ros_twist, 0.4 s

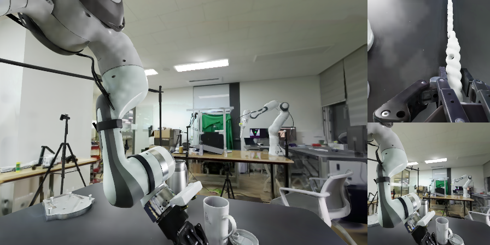R 458 -206 26, -1 -74 -67, -100 1 0, 21. Camera 88 -305 353, 90 42 8, 42 -91 0

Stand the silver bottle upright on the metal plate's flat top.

twist: {linear: {x: 0.001, y: -0.001, z: 0.001}, angular: {x: 0.00, y: -0.01, z: 0.02}}
gripper: {position: 0.035}
